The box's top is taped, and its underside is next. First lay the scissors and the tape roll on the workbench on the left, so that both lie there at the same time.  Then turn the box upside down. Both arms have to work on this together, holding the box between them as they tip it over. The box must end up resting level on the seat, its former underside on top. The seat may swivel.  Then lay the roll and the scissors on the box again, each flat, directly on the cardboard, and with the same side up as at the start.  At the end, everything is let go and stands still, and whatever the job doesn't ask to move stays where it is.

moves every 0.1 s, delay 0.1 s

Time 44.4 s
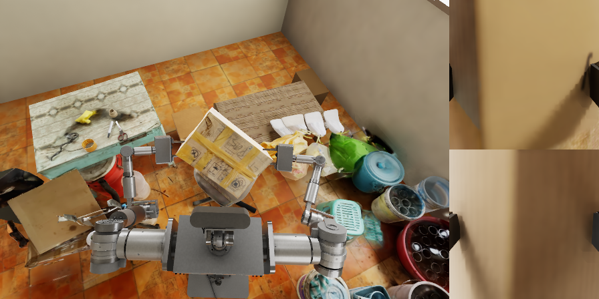C562 R564803401404522520504577436072e616804312 L452796407594523524502424565071e394804316

R498492495518495505500 L502490489519506497500
R499495496517495504500 L502492490519506497500
R499497497517494504500 L502496490519507497500
R499499498517494504500 L502498491518507498500
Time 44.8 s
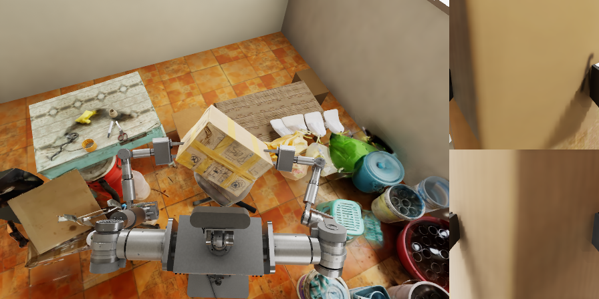C562 R564802399402512516504592461072e616803313 L452793403597512520503409541071e394805314

R499499499517494503500 L502499492518506498500
R500498499517494502500 L501499492518506498500
R500498501517494502500 L501499493518507499500
R500498502518494502500 L502499494518507500500
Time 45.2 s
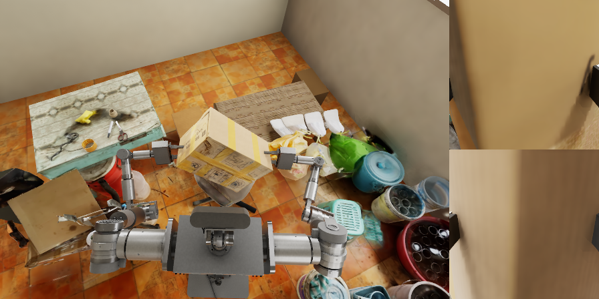C562 R564802399401506509505599487073e617801317 L452793399599505512503401515071e394805315

R500497503518494501500 L502499496518507500500
R500497503518494501500 L501499496518507500500
R499496504518494500500 L501499497518507501500
R499496505518494500500 L501499498518506502500
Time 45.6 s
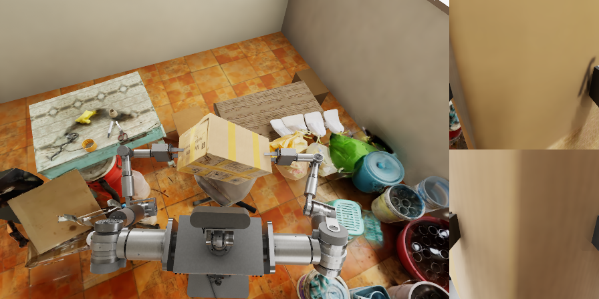C562 R565802399400504501504599514073e619796324 L453793397600504503504401487071e392802319

R500496506518494500500 L501499499519506502500
R500496507518494499500 L501499499518507502500
R500496508518494498500 L500500500518507503500
R500495508518494498500 L500500501518506503500
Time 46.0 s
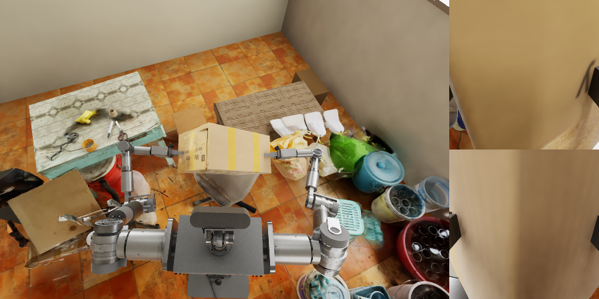C562 R565802401401508493504591540073e620789331 L453794396600507494504409459071e390799324

R500498508518494498500 L501503502518506503500
R500501509519495498500 L501506502518506504500
R499504509518495497500 L500510503516505505500
R499506508518496497500 L500512503516504504500
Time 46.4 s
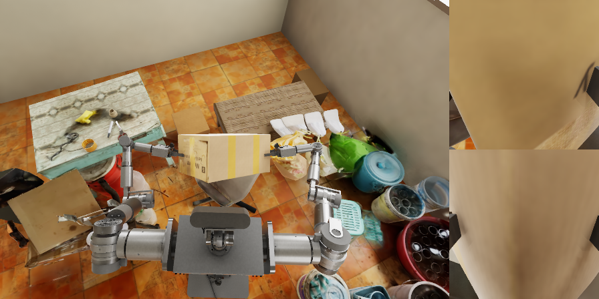C562 R565804404402515487504578563073e621782338 L453797397598515489504424436071e389796328

R499503506512497498500 L501507502510503503500
R498504505509497499500 L501508502508502503500
R498507505512497498500 L501511503510502503500
R498508506513497498500 L501513503511503503500
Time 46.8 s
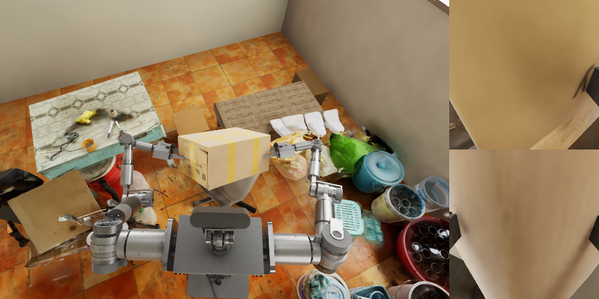C562 R565807406403521486504566575073e622778341 L452802398597522488505436423071e388795329

R498504503508498499500 L501507501506502502500
R498504503507499499500 L501507502506501502500
R498508504510498498500 L501511502508502502500
R498510504510498498500 L501513502509502503500
